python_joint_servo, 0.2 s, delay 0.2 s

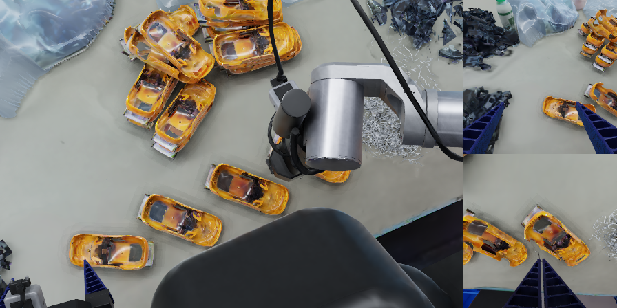R joints -33 -53 54 -115 -51 79 -29, 247 -183 69, 4 8 -100, 1 -100 -8, 5. L joints 49 19 -12 -140 10 27 93, 241 225 154, 80 -12 -59, -16 -99 -2, 103. Camera 127 -7 1180, 16 -7 -98, -41 -91 0
right.servo_j([-0.582, -0.929, 0.944, -2.004, -0.890, 1.371, -0.508])
right.gripper.move(0.005)
left.servo_j([0.859, 0.329, -0.201, -2.438, 0.173, 0.473, 1.617])
left.gripper.move(0.103)

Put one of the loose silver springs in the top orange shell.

right.servo_j([-0.546, -0.692, 0.926, -2.021, -0.720, 1.487, -0.015])
right.gripper.move(0.000)
